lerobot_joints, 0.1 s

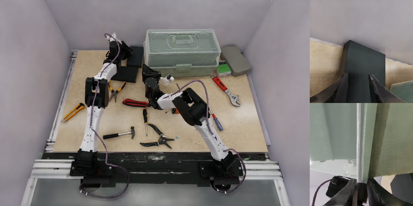R joints 45 141 87 55 45 91, 527 60 133, 100 -2 -1, -1 2 -100, 14. L joints -7 161 135 7 6 -37, 722 175 55, 91 -22 -36, 4 -81 58, 34. Camera -159 14 975, 48 -1 -88, 0 -100 1
{"right_j1.pos": 45.0, "right_j2.pos": 141.2, "right_j3.pos": 87.4, "right_j4.pos": 54.7, "right_j5.pos": 44.8, "right_j6.pos": 90.7, "right_grip.pos": 15, "left_j1.pos": -7.3, "left_j2.pos": 160.8, "left_j3.pos": 134.7, "left_j4.pos": 6.7, "left_j5.pos": 6.3, "left_j6.pos": -36.8, "left_grip.pos": 37}

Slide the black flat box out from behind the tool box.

{"right_j1.pos": 45.3, "right_j2.pos": 142.0, "right_j3.pos": 88.0, "right_j4.pos": 54.8, "right_j5.pos": 44.8, "right_j6.pos": 90.6, "right_grip.pos": 0, "left_j1.pos": -6.8, "left_j2.pos": 162.1, "left_j3.pos": 135.5, "left_j4.pos": 4.2, "left_j5.pos": 6.0, "left_j6.pos": -37.1, "left_grip.pos": 37}
